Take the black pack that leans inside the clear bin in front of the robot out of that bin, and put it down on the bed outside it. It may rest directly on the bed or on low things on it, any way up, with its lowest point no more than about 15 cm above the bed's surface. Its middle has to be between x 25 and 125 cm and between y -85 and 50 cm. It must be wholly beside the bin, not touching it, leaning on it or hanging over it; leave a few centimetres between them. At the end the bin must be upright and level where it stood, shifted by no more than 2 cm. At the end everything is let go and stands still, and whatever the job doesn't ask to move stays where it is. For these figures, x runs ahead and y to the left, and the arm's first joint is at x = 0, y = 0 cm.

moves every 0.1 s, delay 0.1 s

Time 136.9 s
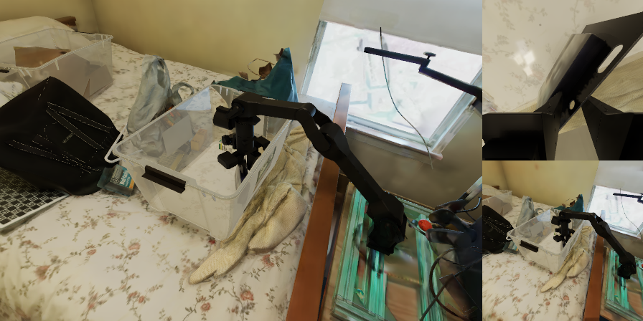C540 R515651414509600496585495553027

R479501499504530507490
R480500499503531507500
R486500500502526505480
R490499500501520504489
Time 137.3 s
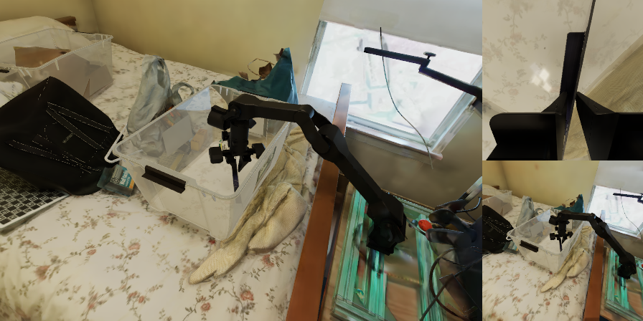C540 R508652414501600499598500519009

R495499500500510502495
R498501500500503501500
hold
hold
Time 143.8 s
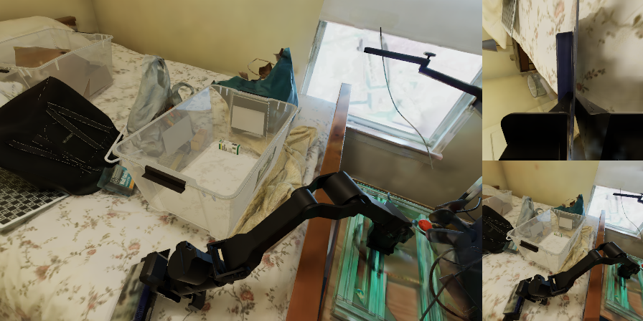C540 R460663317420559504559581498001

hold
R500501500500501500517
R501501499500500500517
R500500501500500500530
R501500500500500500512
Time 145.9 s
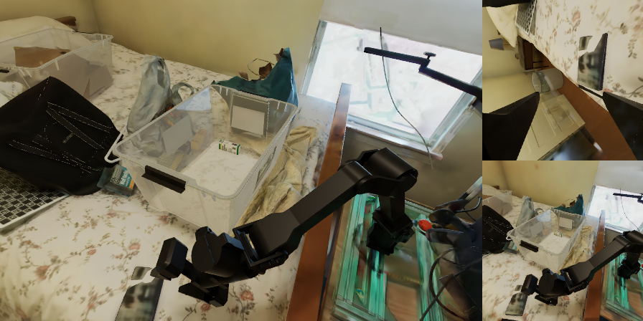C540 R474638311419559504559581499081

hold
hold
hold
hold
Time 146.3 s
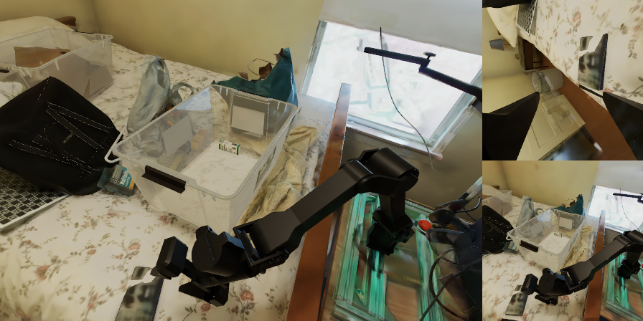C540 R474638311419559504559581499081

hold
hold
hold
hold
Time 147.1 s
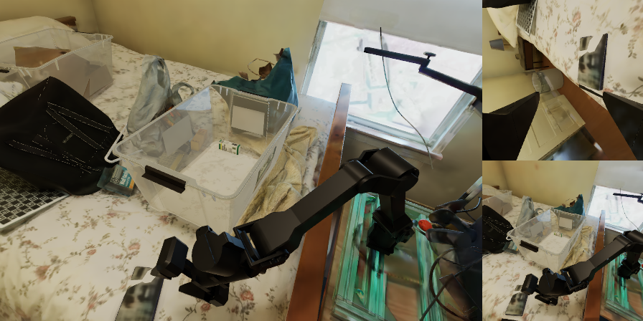C540 R474638311419559504559581499081

done
